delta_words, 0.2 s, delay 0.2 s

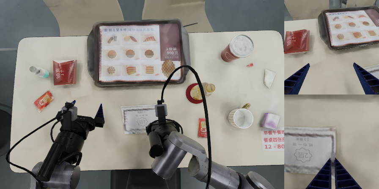R 77 833 -34, -4 94 34, 99 -1 13, 9. L -212 755 36, 14 60 79, 99 -5 -14, 103. Camera 860, 0 100 10, 100 0 0

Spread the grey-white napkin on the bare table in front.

R left 5 down 12 near 32 cw 2 close 9
